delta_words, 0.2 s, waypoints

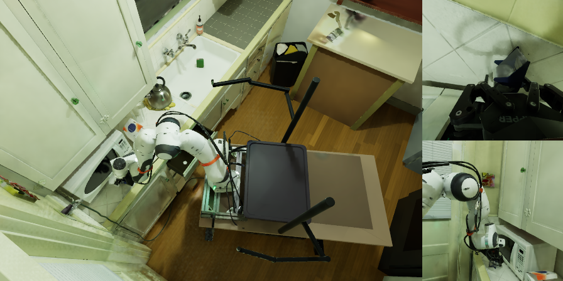R -611 1621 556, -28 96 8, -26 0 -97, 76. Camera 1644, 0 89 46, 100 0 0

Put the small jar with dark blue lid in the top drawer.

R right 2 up 2 away 1 tipaway 0 close 40
